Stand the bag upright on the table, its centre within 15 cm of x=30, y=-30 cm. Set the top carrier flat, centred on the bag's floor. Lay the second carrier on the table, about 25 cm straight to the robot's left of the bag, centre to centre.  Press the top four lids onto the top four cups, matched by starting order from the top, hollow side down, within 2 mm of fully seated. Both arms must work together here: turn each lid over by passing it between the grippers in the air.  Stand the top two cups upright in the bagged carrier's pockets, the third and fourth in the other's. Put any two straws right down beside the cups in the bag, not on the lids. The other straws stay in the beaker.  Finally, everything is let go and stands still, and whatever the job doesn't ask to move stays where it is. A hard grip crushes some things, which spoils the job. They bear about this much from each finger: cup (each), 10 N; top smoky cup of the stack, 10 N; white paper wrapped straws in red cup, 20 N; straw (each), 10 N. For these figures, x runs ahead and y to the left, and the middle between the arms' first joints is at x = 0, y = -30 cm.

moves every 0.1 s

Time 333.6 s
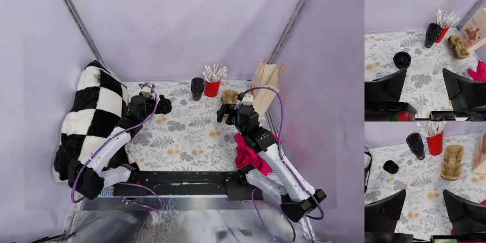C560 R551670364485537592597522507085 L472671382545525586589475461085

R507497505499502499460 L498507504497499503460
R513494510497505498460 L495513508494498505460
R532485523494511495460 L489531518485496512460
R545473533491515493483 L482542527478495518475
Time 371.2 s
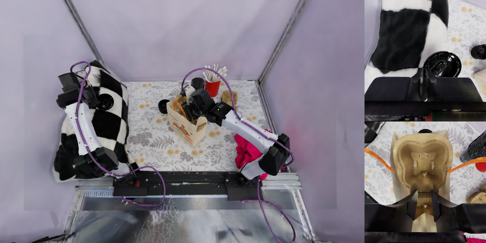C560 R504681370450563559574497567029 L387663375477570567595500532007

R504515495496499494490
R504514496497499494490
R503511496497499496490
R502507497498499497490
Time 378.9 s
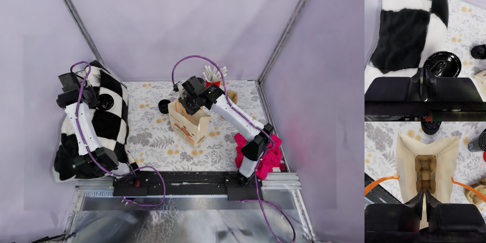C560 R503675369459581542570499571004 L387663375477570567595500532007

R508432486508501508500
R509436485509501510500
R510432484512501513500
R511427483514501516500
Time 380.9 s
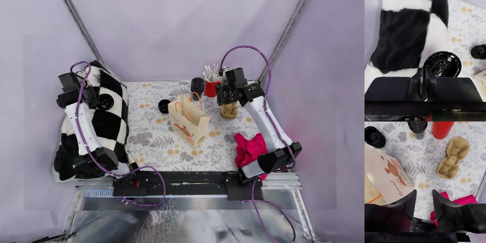C560 R548671382485575564597500523035 L387663375477570567595500532007

R539554567503526502500
R541552567505525502500
R542550567508524502500
R543549566510523502500
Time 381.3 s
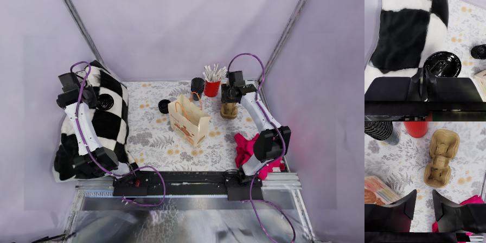C560 R560690396498578562600500503035 L387663375477570567595500532007

R544550566511522501500
R538543559511518501500
R531536552510515500500
R518524537508510500500
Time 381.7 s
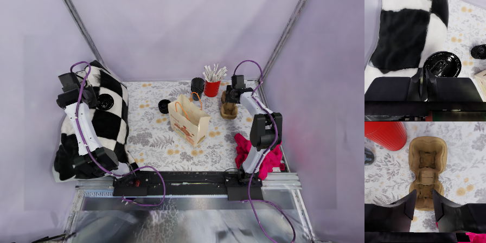C560 R573710411510577563599500485035 L387663375477570567595500532007

R508515527506507500500
R503507519505505500500
R503503514504504500500
R503500511504504500500
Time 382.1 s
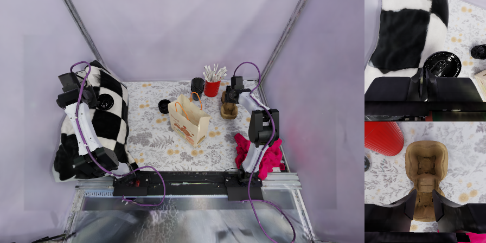C560 R574715415510576564599501483035 L387663375477570567595500532007

R503497510504504500500
R503496509504504500500
R503497508503504499500
R503497508503504499500
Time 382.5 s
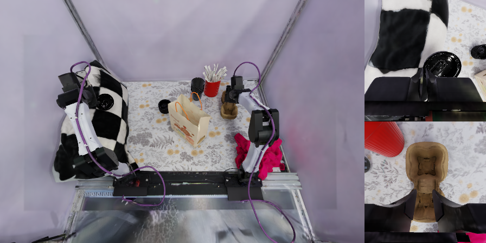C560 R574715415511576564599501483035 L387663375477570567595500532007

R503497508503503499500
R502497507503503500500
R501496506503502500500
R501495505
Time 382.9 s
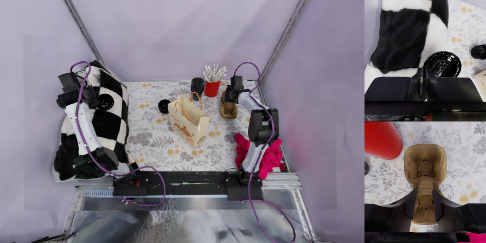C560 R575715416513575565598501480035 L387663375477570567595500532007

R500496504
R500497502
R499497502
R499497501
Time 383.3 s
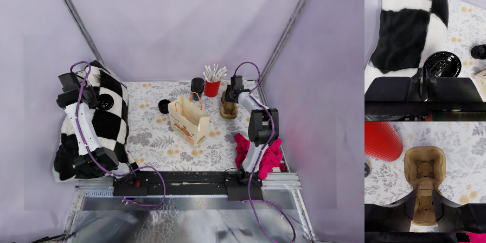C560 R575714417513574566598501480035 L387663375477570567595500532007

R499498501
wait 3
R500502499
R500503499499499500500
R501506499498499500500
R502510499497499500500
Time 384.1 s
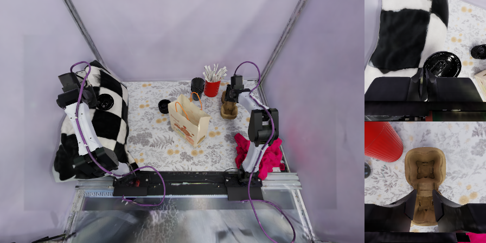C560 R575714417513574566598501480035 L387663375477570567595500532007

R502515499496499500500
R502518499496499500500
R502519499496499500500
R502520500497499500500
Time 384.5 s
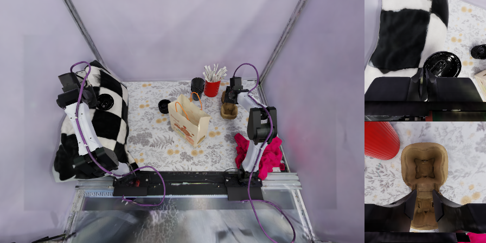C560 R575719417513576563598500479035 L387663375477570567595500532007

R502515500
R501511500
R501507498499498500465
R501507497498498500465
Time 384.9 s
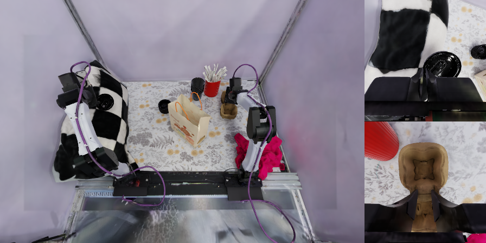C560 R575721418514576563598500479030 L387663375477570567595500532007

R501508496498498500471
R501508496498498500471
R501508496498498500471
R501508496
